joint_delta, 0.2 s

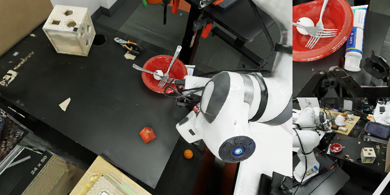R joints 41 78 -6 -62 -5 96 -3, 436 273 52, -43 -56 -70, -71 69 -12, 57. Camera 766 409 653, -30 -35 -89, -76 66 0

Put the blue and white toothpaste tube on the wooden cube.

R499498498470500534508499
